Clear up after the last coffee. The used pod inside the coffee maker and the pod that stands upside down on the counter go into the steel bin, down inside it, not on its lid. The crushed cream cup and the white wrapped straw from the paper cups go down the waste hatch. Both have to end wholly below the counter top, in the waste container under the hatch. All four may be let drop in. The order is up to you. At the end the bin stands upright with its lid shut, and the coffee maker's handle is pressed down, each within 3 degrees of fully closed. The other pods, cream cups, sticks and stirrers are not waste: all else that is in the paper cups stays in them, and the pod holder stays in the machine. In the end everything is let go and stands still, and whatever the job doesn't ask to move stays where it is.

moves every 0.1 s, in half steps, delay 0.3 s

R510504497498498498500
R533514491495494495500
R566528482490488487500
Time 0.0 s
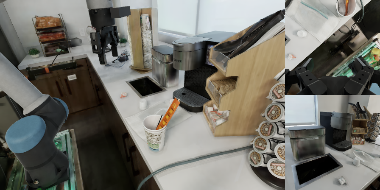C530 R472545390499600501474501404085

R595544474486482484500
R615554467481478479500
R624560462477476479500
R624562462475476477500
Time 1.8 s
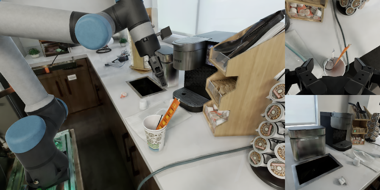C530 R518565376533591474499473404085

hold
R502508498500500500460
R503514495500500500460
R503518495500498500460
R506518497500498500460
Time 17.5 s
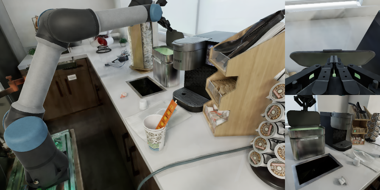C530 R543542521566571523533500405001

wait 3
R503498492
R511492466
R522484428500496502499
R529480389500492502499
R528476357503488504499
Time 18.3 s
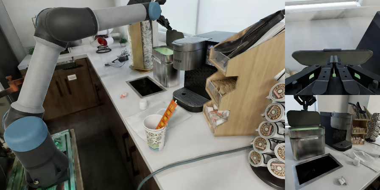C530 R543540519567571523533500405001

R519478334502488502499
R506480317502488500499
R489486312502486498499
R473492312504484497499
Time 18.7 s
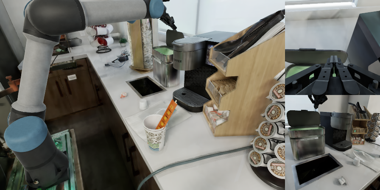C530 R547536495564572528538502408001

R454502321503484495499
R442510335503486492499
R435518356503488492499
R435520382503488492499
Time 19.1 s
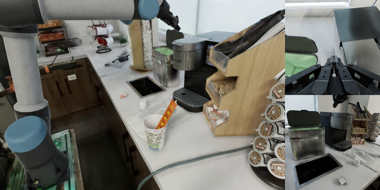C530 R541534458562570535548502412001

R440522408503490492499
R452520434501492492499
R470516460501496496499
R487510482
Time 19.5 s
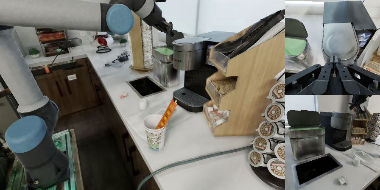C530 R531537439563566541553501415001

R499504494
R502504500
hold
R502504500
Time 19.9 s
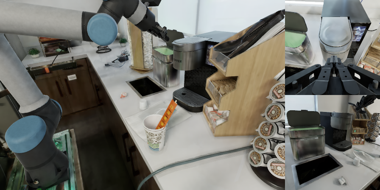C530 R527539433564564542555500416001

R502504500
R502504500
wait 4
R504512501
R508522503
R511530505
R511530505
R509530505
R511530505
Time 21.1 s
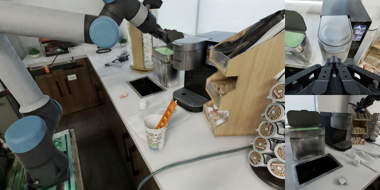C530 R529542434564564542555500416001

R511526507
R513524508
R514518510
R516516512
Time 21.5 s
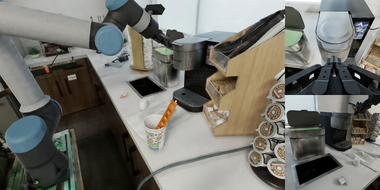C530 R531547435564564542555500416001

R516510512
R516508512
R511492507
R507478503
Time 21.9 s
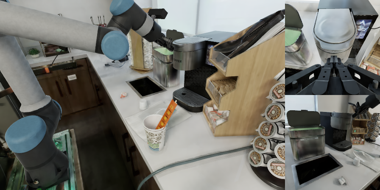C530 R533550436564565542555501416001

R502468502
R502466502
R504466501
R504464501
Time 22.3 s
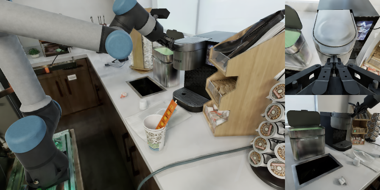C530 R535548437563565542555501416001

R505464503
R505462503
R505464505
R505464505
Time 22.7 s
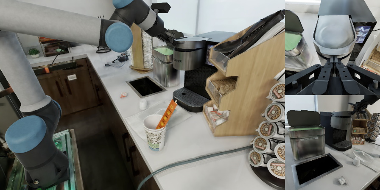C530 R535544437563565542555501416001

R505464505
R507466505
R509468507
R509468507
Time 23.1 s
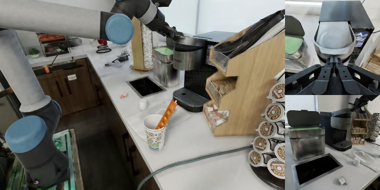C530 R537538438564565542555501416001

R509470509
R509470509
R509476509500500500529
R509478507500500500529
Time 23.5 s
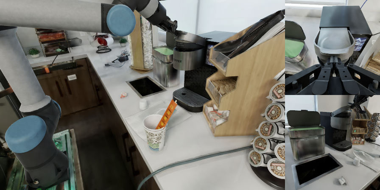C530 R538533439564565542555501416001

R509482505500500500540
R509482507500500498540
R505488505500500498536
R503494504500500500524
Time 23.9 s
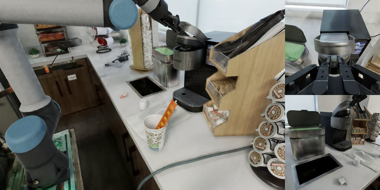C530 R540530440564565542555501416025

R500496500500500500512
R500496500
R500496500
hold
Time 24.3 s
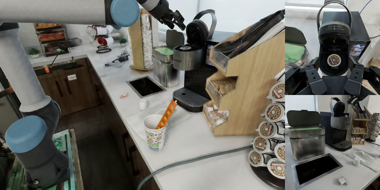C530 R540529441564565542555500416061

hold
R505506503497502505500
R511516507495502509500
R516524510493500511500
R518526510493500511500
R518524512492500511500
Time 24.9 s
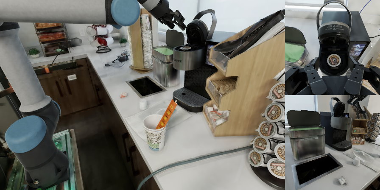C530 R541530441563567541554500416061

R518524512492500511500
R516526512493498511500
R516526510493500511500
R516526510493500511500
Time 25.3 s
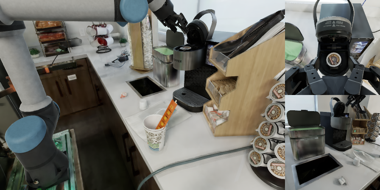C530 R544534443558573537554500416061

R516526510492500511500
R516528510492500511500
R516526510492500511500
R516528510495500507500
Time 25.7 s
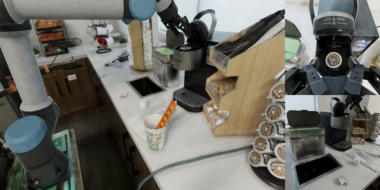C530 R547538445552578534554500416061

R514528510497498505500
R514530510
R511530508
R511530508
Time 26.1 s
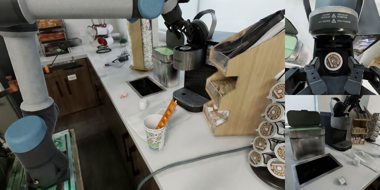C530 R550543446549582531554500416061

R509532507
R507528505
R502526502
R500518502
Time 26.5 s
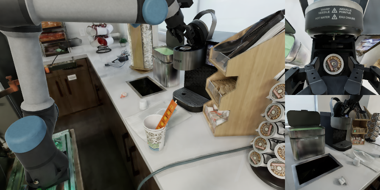C530 R552548448548582531555500416061

R500514502
R500508502
R500506500
R498506500
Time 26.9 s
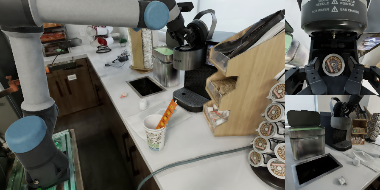C530 R552550448548582531555500416061

R500504500
R500502500500500500460
R500500500500500500460
R500500500500500500460
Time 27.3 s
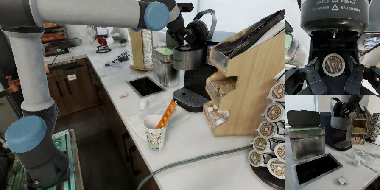C530 R552551448548582531555500416061

R500500500500500500460
R500500500500500500460
R500500500500500500460
hold
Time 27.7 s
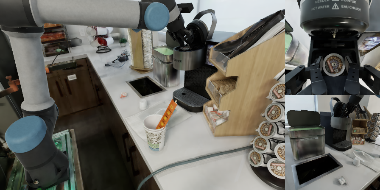C530 R552551448548582531555500416046

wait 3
R500488500
R500478500
R500468500
R500464500
R500460500
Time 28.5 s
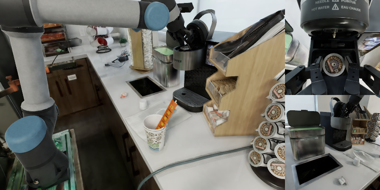C530 R552550448548582531555500416046

R500460500
R498458500
R498458500
R492458499
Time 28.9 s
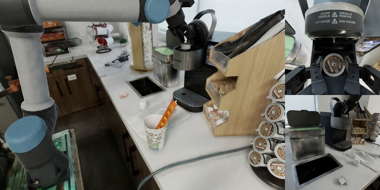C530 R552545448547582531555500416046

R490460499
R482464501
R478466501
R474468502
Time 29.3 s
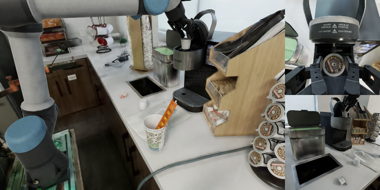C530 R551539448547582531555500416046

R474470502
R472474502
R472474502
R472474502
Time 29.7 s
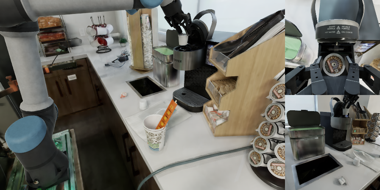C530 R547534448548582531555500416046

R472474502
R472474502
R472474502
R480482501
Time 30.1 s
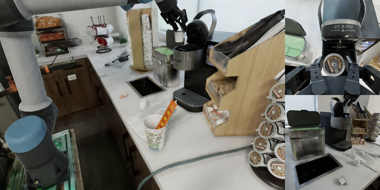C530 R543531449548582531555500416046

R490490499
R496494499
R498494498
R498496498
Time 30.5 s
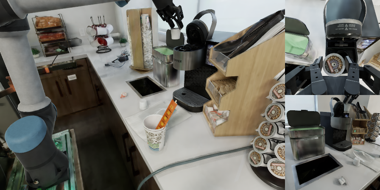C530 R540528449548582531555500416046

R498496500
R498496500
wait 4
R506502527
R518510600
R523530701498500502490
R508554784
R499544702
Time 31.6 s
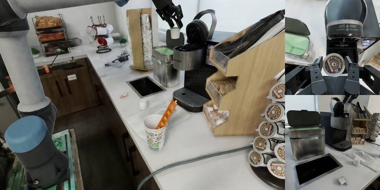C530 R541528454548582531555500416046

R475556706
R458562698502500500490
R447566706
R469538595
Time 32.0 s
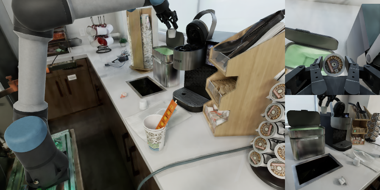C530 R541535493547583531555500416046

R492514525
R500506502
R500506502
R502508502
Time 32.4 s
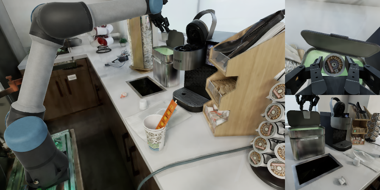C530 R535543518548582532555500416046

R502508502
R500506502
hold
hold
hold
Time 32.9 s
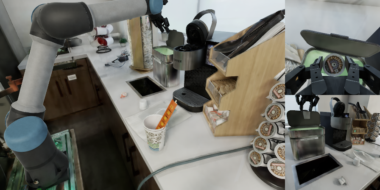C530 R535543519548582532555500416046

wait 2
R500496500500500500521
R500492500500500500521
R500494500500500500521
R500498500500500500516
hold
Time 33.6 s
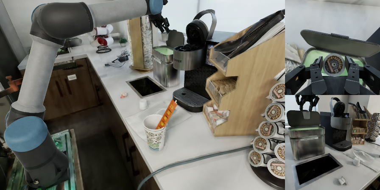C530 R535543519547582532555500416050

hold
hold
hold
hold
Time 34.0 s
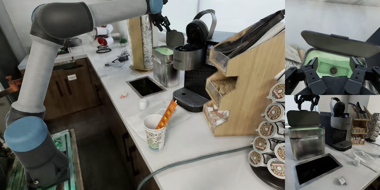C530 R535543519548582532555500416066

R527478480502502498500
R590426426505502493500
R659360356510500488500
R620386382509500491500
R621368359510500486500
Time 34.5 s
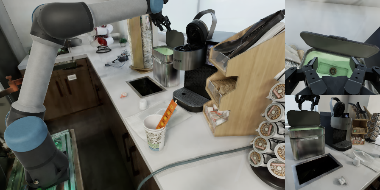C530 R540539515549581532554500416066

R608366349508500483500
R594380367506500485500
R545428419503500492500
R514468470
